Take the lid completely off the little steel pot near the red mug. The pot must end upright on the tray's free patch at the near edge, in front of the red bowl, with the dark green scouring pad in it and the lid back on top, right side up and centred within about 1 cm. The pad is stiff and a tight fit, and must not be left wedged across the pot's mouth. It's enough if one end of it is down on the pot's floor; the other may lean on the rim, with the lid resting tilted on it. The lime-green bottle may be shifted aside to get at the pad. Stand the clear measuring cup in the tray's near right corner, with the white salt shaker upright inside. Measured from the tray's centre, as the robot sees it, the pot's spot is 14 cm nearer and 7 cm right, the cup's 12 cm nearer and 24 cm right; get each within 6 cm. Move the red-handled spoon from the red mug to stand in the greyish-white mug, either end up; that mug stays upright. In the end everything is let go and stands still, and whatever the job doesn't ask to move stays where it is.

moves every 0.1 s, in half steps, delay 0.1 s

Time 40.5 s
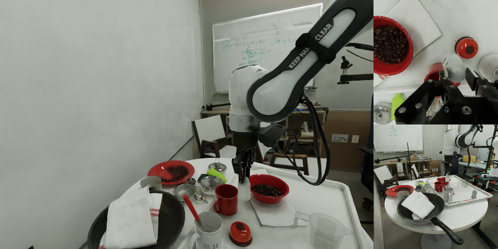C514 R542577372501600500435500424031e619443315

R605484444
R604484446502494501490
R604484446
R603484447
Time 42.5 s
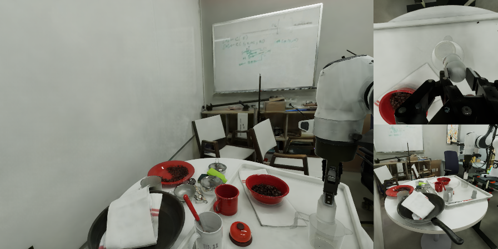C514 R587577346501600498437499422031e647427298

R511486506503496502490
R507486508503496502490
R506486509
R506488509
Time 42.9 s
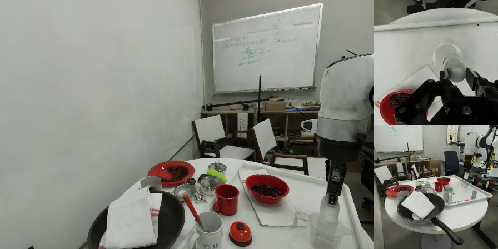C514 R589577346501600498437499422031e648427297

R504488508
R504490508
R504492505
R502496501
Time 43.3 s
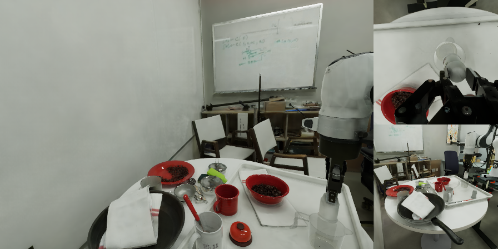C514 R589576347500600499438500422031e649427296

hold
hold
hold
hold
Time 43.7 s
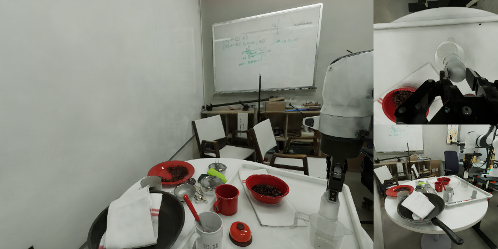C514 R589575347500600500438500421031e650427296

hold
R497518500
R497536500
R497566500
R497592500
R497596500
R496596499
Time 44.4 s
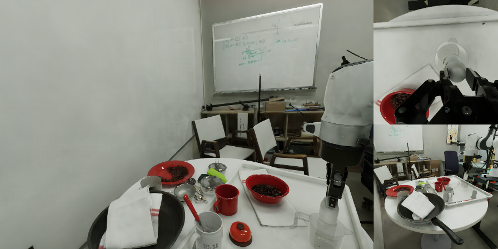C514 R590582347499600501438500421031e645428299

R492586501
R488574503
R485562506
R486554509
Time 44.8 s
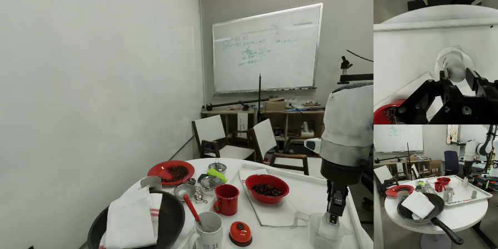C514 R591592346500600501439501421031e636432306

R486542509
R487536508
R487534508
R488532506
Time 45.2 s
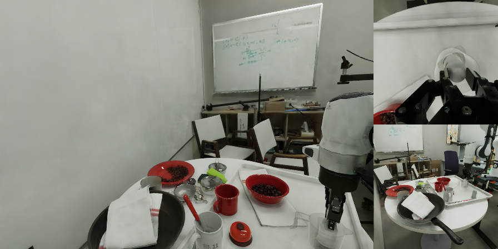C514 R591597346500600501439501421031e631435310

R488534506
R489534504
R489530504
R491526506
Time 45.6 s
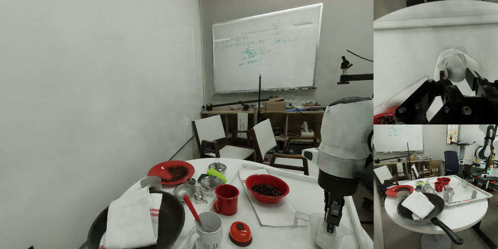C514 R590599346500600501439501421031e629436312

R491520506
R490516507
R489514504
R489514504
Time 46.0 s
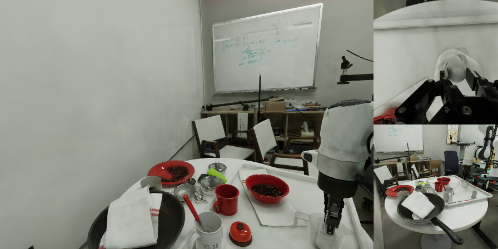C514 R590601347500600501439501421031e628438313

R492512504
R495510504
R498506503
hold
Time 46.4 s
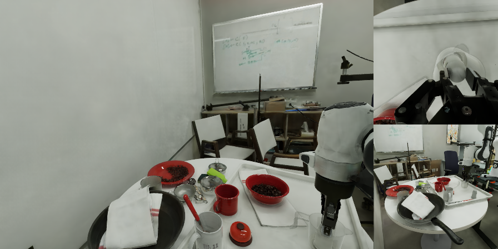C514 R589602347500600500438500421031e626439314

hold
hold
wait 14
R501502498501500498514
R501502498501500498507
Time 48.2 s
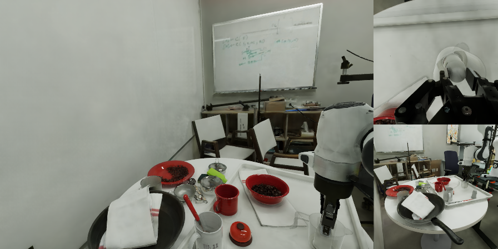C514 R589602347500600500438500421031e626439314

R501502498501500498507
hold
R496494502
R494490505
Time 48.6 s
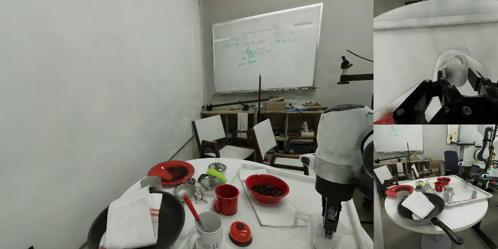C514 R590603347501600499438500421038e625439315

R493490502
R496492502
R497492500
R500492500
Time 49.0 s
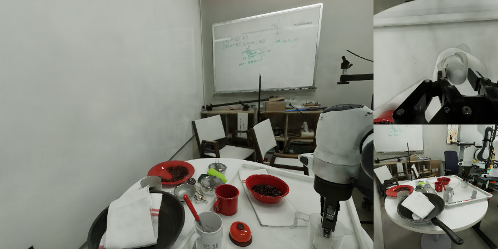C514 R589603347501600500439501421038e625439314

R500492500
R501476498
R502458497
R499428502
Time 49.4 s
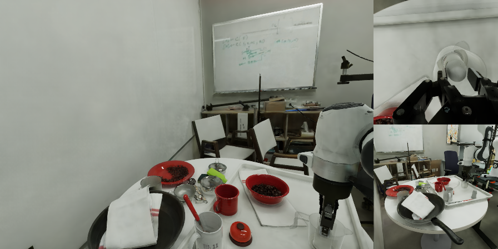C514 R588602348501600501438501422038e626438313

R495400504
R480418513497500500517
R471446518499500502517
R468480523498500499515
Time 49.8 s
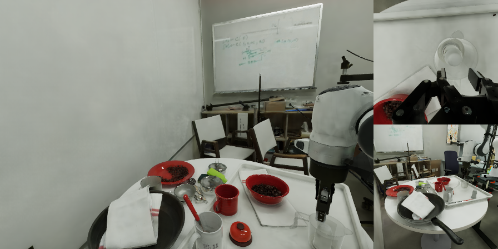C514 R586591350500600501438501422044e633434308

R469504524497500498506
R470516523
R477520518
R481524516
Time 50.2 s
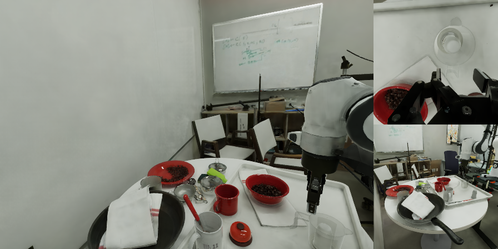C514 R581588353499600501438500422055e634433307

R482524514
R482522514
R480522513
R479520514
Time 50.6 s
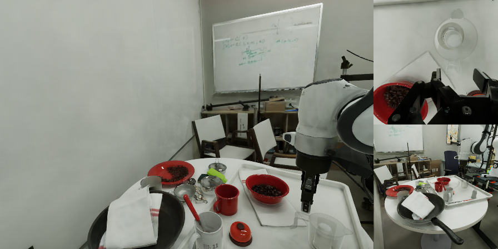C514 R579589355499600501438501422055e632434308

R482520511
R487520508
R490520503
R494518501
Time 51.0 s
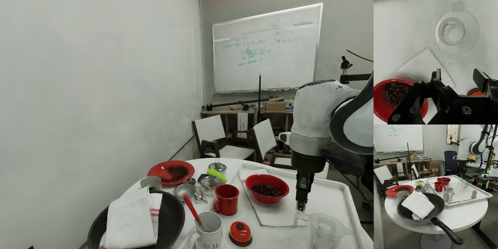C514 R577589357499600501438501422055e631435309

R496516499
R496516499
R496516499
R496514499
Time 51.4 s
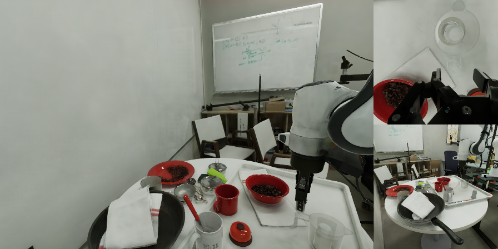C514 R577590357500600501438501422055e630435310

R496512499
R497506498
R497502498
hold
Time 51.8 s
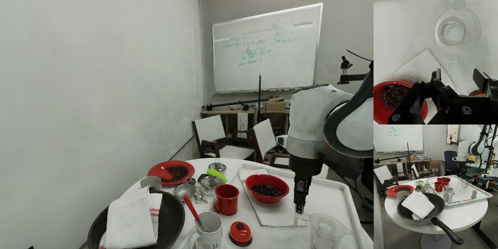C514 R577592357501600500438501422055e628436311

hold
R503496500
R504496501
R504496501
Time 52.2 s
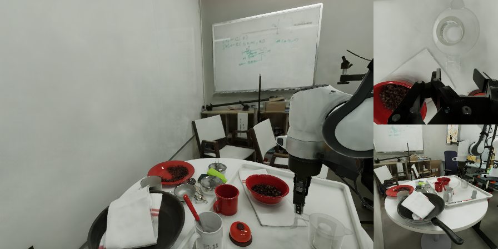C514 R576592357501600500438500422055e628437311

R503496500
R501496498
R500496497
R500496497
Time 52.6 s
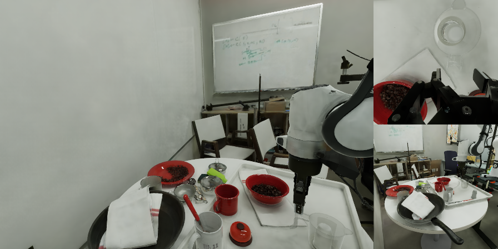C514 R576592357501600500438500422055e628437311

R501496498
R501496498
R501496498
R504498498
R504498498
R504500498
R504500498
R504500498
hold
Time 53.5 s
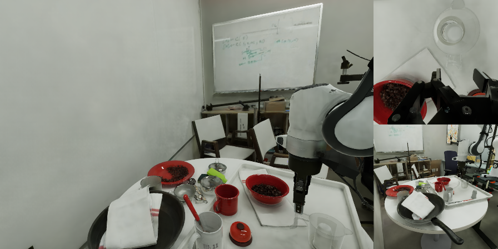C514 R576591357501600500438500422055e629436311

hold
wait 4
R499518502
R500534500
R500548500
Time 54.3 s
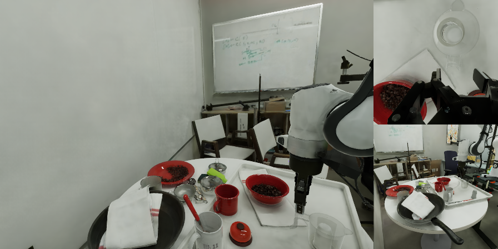C514 R577591357501600499438500422055e629436311

R498562503502502501500
R494566505
R492566504
R490558507
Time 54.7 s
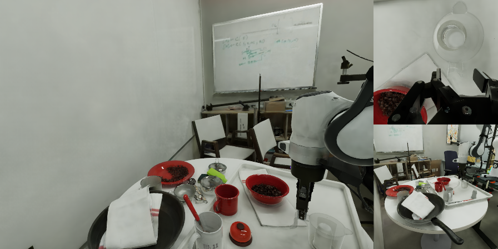C514 R578596356501600499437500422055e626438313

R487550508
R484542511
R482538511
R480530513
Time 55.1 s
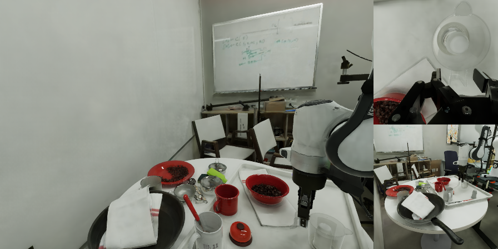C514 R579601355502600499437500422055e623441315

R482526511
R482522511
R482520511
R482518511
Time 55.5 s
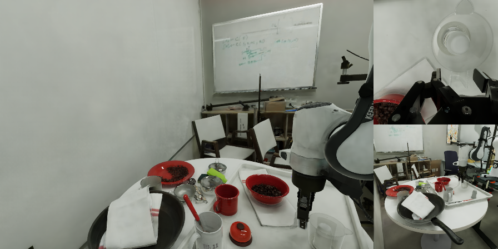C514 R579603355502600499437500422055e622442316

R483518510
R486518509502500501460
R491514506502502501460
R495510504500502500460
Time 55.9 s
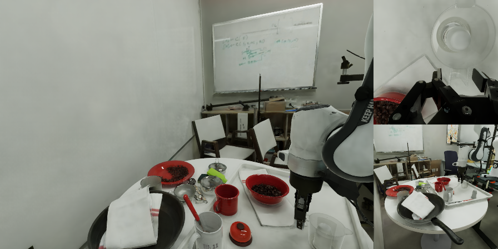C514 R577604356501600500437500422048e621443317

R497502500500502500460
R500498500500500500465
R500494500500500500472
R501494498500500500472
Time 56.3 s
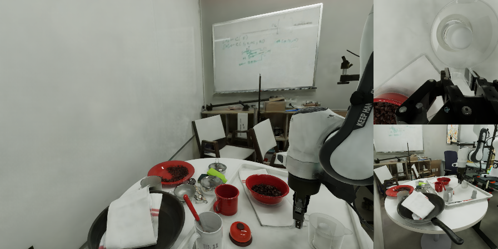C514 R577606357501600500437500423028e619445318

R501494498500500500472
R501494498
R501494498
R501494498
R501494498
R505476504
R511458508
R530434530
R554416548
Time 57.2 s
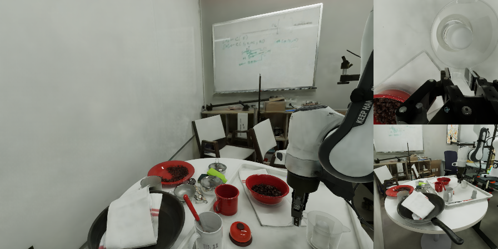C514 R576603358499600501436500423028e621443318

R573428563
R585446570
R588470566
R583488566
